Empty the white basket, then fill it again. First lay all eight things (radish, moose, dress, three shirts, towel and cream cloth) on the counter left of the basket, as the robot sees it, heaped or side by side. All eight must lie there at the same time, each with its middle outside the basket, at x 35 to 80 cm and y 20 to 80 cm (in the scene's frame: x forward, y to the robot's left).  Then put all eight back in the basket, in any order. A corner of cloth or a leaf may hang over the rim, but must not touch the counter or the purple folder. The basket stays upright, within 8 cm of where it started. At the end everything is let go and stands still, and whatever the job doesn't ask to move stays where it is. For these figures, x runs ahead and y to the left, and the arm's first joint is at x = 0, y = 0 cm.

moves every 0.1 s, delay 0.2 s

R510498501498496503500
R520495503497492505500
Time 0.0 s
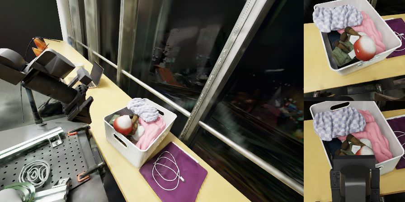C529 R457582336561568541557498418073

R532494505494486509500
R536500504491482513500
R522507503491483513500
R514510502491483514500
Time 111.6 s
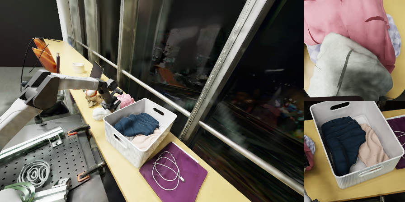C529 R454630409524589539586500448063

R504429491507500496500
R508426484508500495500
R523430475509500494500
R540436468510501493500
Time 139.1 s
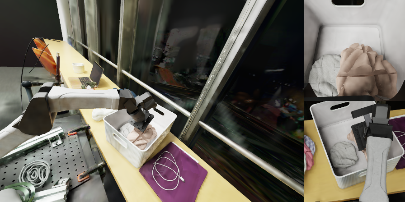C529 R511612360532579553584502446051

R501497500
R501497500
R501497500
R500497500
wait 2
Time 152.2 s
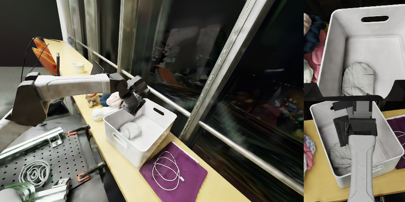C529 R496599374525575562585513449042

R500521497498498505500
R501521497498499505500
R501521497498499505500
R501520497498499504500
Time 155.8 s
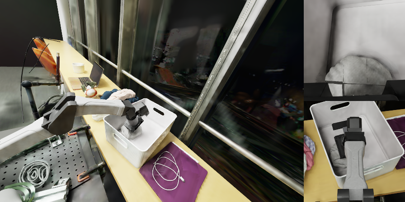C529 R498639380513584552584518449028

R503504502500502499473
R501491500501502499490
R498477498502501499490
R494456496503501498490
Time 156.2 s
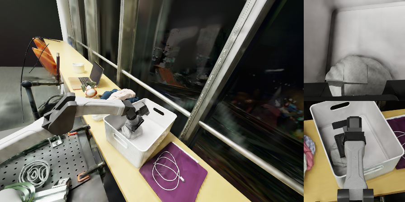C529 R499638381515583553584517448028

R492435494506501498490
R491422494507500497490
R492417495509500496490
R492437497508499497490
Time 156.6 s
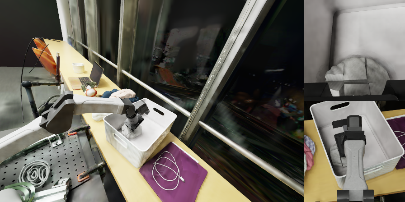C529 R498633380516583553583518448028

R493458497506499499490
R494475496504499500490
R495484495
R495484495
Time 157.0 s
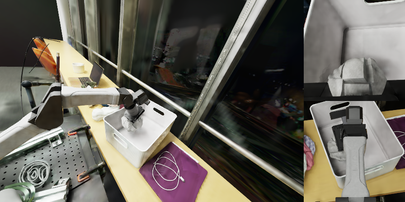C529 R497619381519579558584517449028

R496483495
R496483495
R498485496
R499490498
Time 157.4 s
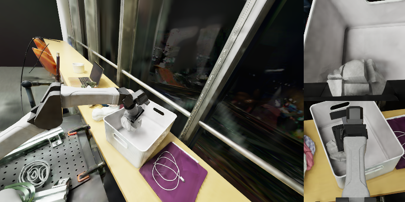C529 R497618381518579559584519450028

hold
R499504501
R499506500
R500505501
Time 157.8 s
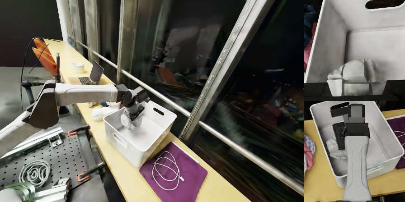C529 R496613380519577560584519450028

R500505501
R500504501
R500504501
R500504501
R500504501
R500504501
R499490499501499499490
R498475498503498497490
R496453496507497494490
R495431494511495491490
R488414497512494488490
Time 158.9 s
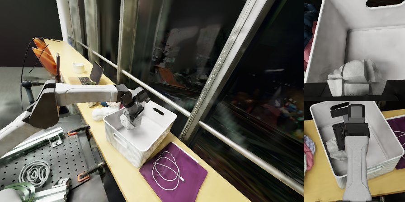C529 R496613380518578560584520450028

R490428498509495489490
R483433502508495490490
R473453509502496492490
R464465514498497495490
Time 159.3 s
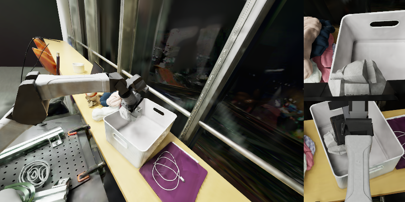C529 R494595379522570568587517454028

R458469518496498495490
R455477520494499496490
R459483517493502496490
R463488513492504497490
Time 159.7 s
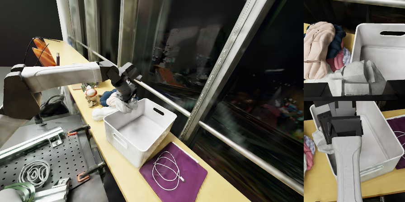C529 R484587385521570568590513459028

R464493512491505497490
R464497511491506497490
R465496512492506497490
R466501512492505497490
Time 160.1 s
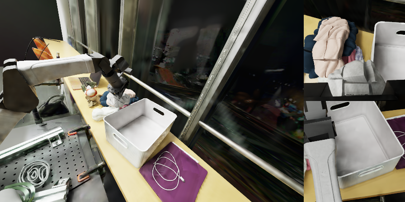C529 R470586392521575562591508459028

R468505511492505498490
R472508510492505498490
R475517509492505500490
R477525510491505501490
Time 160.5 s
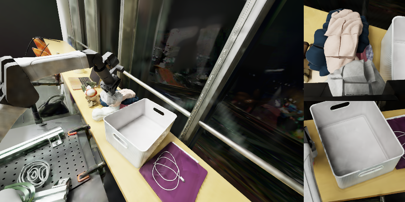C529 R457588399522580556591504459028

R483529508491504501490
R484539508491504502490
R485545507492504502490
R488540507494503501490
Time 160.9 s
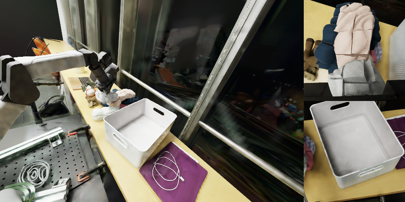C529 R449592403522583551591502458028

R490535512497503499490
R493528516501502498490
R494527516502502497490
R496523514501502498490
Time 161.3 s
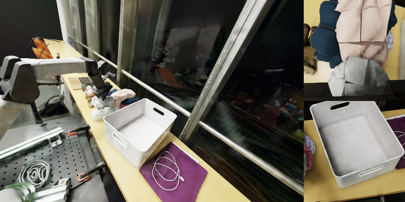C529 R442605403519588543590502457028

R498516513502502497490
R500512514503502497490
R500514511502502497490
R499514508
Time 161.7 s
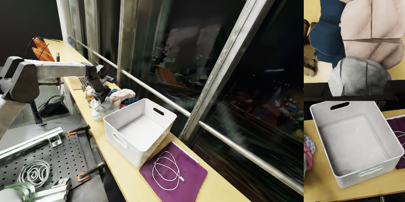C529 R439612406519589542590502456028

R499514508
R498514506
R498514505499501499490
R496514504
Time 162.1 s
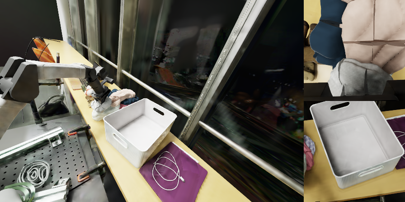C529 R439615407520588544590502456028

R497513503
R498513503
R498513502
R499513501
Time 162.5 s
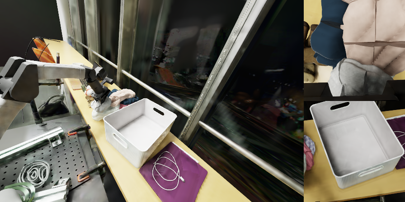C529 R438615408521587544590501455028

R499513501
R499512501
R499511501
R499509499
R499506498
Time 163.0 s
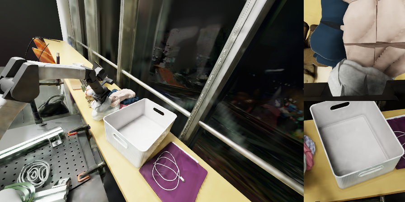C529 R438617409521587544589501455028

R499503497
R499501497
R499500497
R499500498
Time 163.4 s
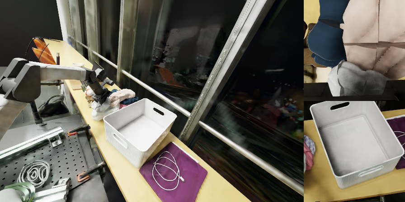C529 R438618409521587543589501455028

R499500498
R499500498
hold
hold
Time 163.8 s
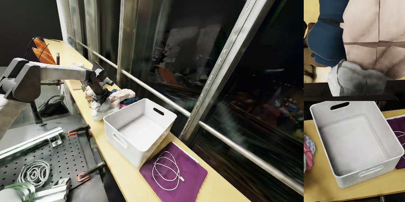C529 R438618409521588543589501455028

hold
hold
hold
hold
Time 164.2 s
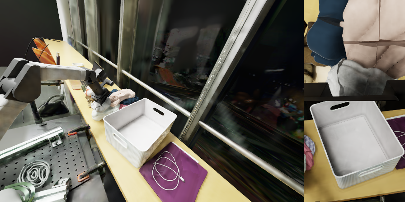C529 R438619409521588543589500455028

hold
hold
hold
hold
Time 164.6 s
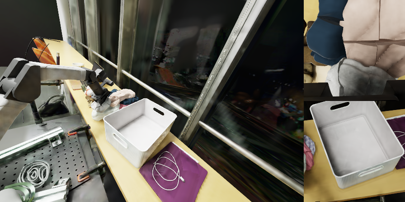C529 R438619409521588542589500455028

hold
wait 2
R501503501
R501507501
R501507501500500500520
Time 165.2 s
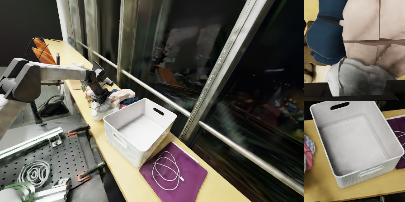C529 R438619408521588542589500455028

R501505501501500500520
R501503501501500500519
R501502502
R502499504
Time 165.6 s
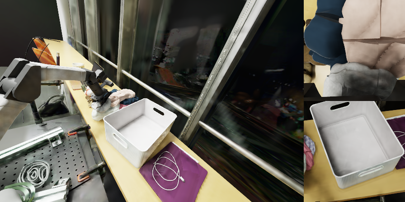C529 R437620408521589541589500455047

R502497505
R502497505
R502497505
R502483504
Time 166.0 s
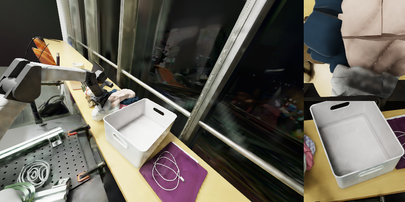C529 R437621408520589541589500455047

R502469503
R502448503502500499500
R501433501503500498500
R503433501507500496500
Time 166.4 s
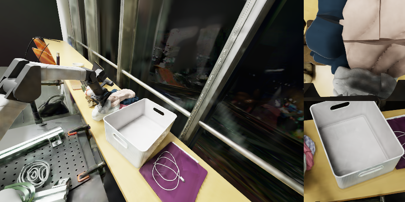C529 R438617409521588543589500455047

R504441500509500495500
R510459507511500494511
R518460517515500491511
R518460521517500491513
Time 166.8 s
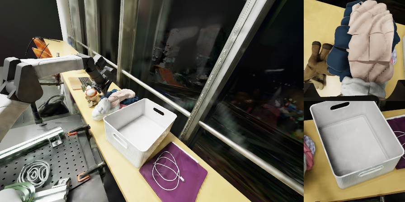C529 R440599414525582552589501455049

R517460520516500491500
R515464514513500492500
R514466509511500493500
R514469507510500493500
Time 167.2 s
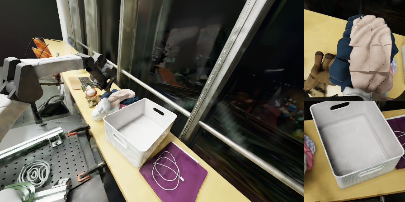C529 R442595419528575560589502455063

R514470506509500494500
R513471505509500494500
R511473503507500495500
R509475501506500495500
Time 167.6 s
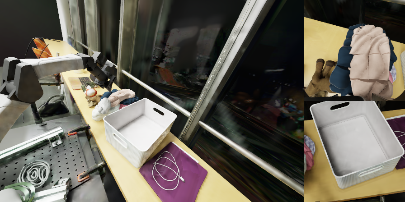C529 R444593422530571564590502456063

R508477499505500496500
R508478498504500496500
R507479497504500496500
R507480497504500496500
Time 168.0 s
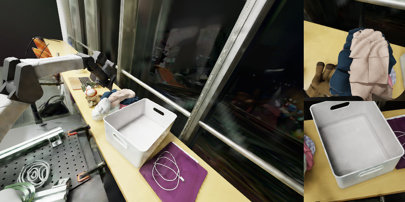C529 R445591424531569566590502456063

R506480497504500497500
R505482497503500498500
R502485498
R500491499
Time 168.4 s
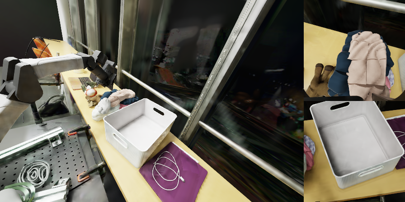C529 R446589423532567567590501456063

R497498498
R497503498
R497506499
R497507499
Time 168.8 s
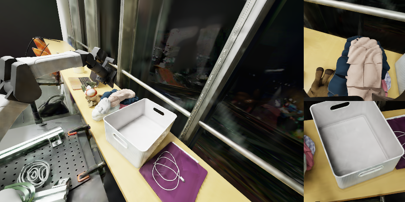C529 R447585423534564569590501456063

R498507499
R498506499
R498505500
R499505500
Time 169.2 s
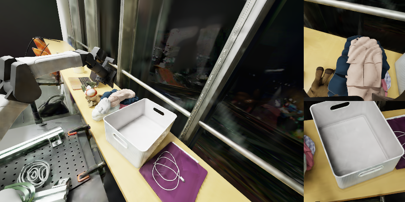C529 R447585423534565568590501456063

R499504501
R499503502
R499503501
R503513508500501500500
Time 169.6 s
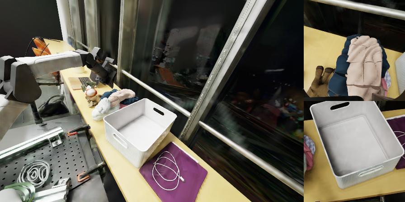C529 R447585423533565568590501456063

R507524514
R510535522501501499500
R513547528
R513551528500502500500
R514552527501502500500
R514547527
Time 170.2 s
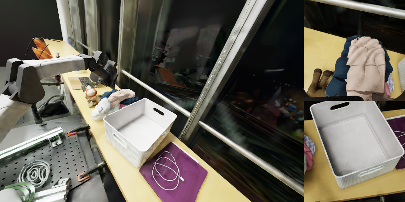C529 R449592427534565568590501456063

R512538525503502498500
R511533523503502498500
R510529519503502498500
R510525518504502499500
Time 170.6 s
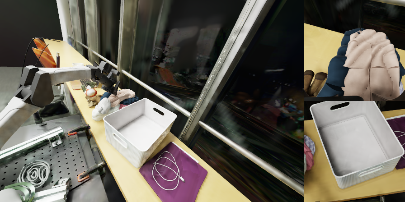C529 R452606433534566567589500455063

R510523518505501499500
R510525518504501499500
R507523515503501499500
R505519513
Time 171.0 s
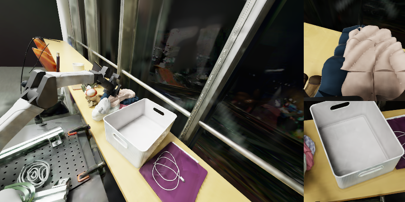C529 R453613436534565568589500455063

R504511510503501499460
R504508509503501499460
R503508509503501499460
R503508508503501500460
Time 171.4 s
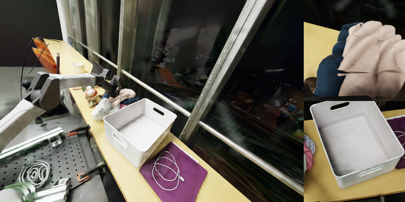C529 R454616437535565567589499454053

R503508508503500500460
R503508507502500500460
R502507506501500500460
R500493502502500499490
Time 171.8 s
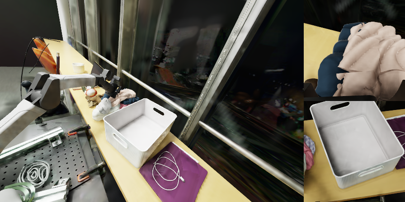C529 R455617438535564568589500454049

R499478498503500498490
R498457494505500497460
R497438491507500496460
R496426490508500496460
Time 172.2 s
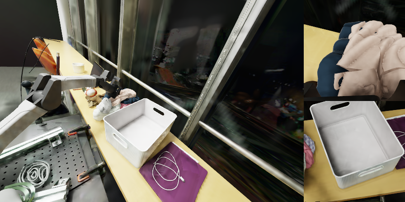C529 R455618439536563569589500454045

R496430491508500496490
R496427490509500496490
R496439491507500496490
R496449491505500497490
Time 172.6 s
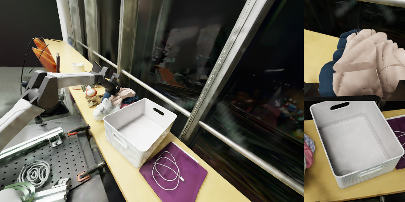C529 R455610439537560571589500453045

R496459491504499498490
R497464491503500498490
R497464491503500498490
R497464492503500498490
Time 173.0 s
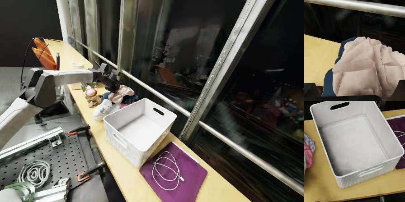C529 R455605439538557573589500453045

R498466492503500498490
R498471494503500498490
R499480497
R500493499
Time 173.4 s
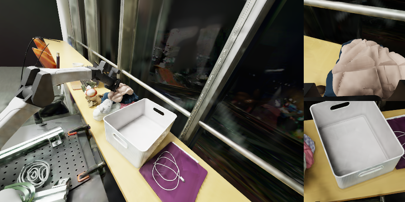C529 R454599437538556573589501454045

R501505500
R501509500
R501508501
R501507502
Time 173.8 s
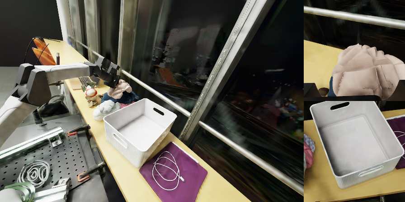C529 R454594436539554575589501454045

R501507502
R501507502
R502507501
R502506501
R501506502
R500506502
R500505502
R501501501
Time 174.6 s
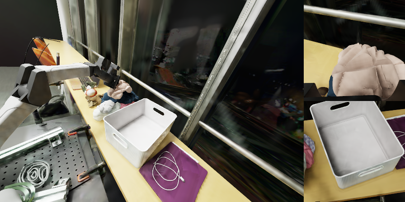C529 R454595436539555574588500453045

hold
R500498500
R500498500
R500498501
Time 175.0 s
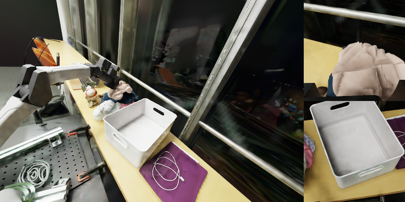C529 R454596437539555574588500453044

R500498500
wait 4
R504485495502500499490
R509471490504500498490
R514451482507500497490
R520431475510501496490
R518434477509501496490
R520429471510501495490
R519429468510500495490
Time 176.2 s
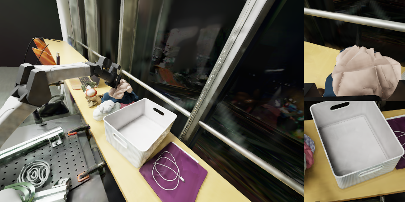C529 R458590434541552575588500452044

R524434460509500496490
R530437453508500497490
R531452451505500498490
R528467453
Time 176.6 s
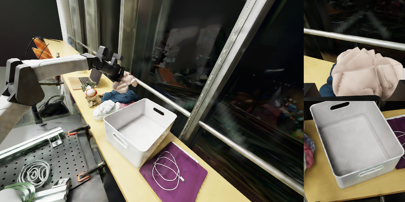C529 R467572426545542579587500450044

R522478458
R507487472499496502490
R506491472498496502490
R508491469498496502490
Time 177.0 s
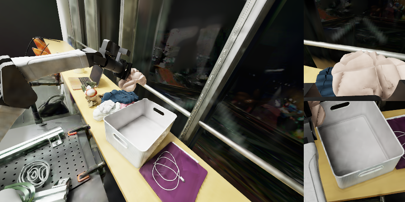C529 R480562413549537579585500447044

R513488463499497502490
R511486466
R514485464
R512486464
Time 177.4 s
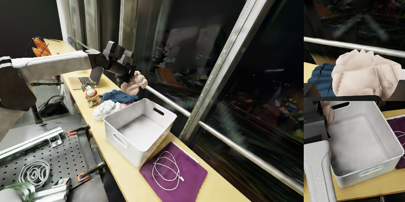C529 R486563406548540578585501448044

R513489463500497501490
R508490470500497501490
R510491469
R510490468501497501490
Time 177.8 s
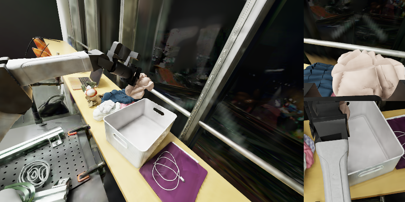C529 R494562396549540577584501446044

R513490465501497500490
R509489470
R511491470
R511493470501497500490
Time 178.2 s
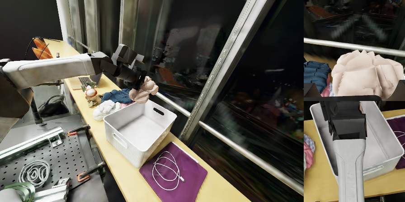C529 R501562387550540577584501445044

R514494467502496500490
R510494474502497500490
R511505476500497502490
R510516481497497503490
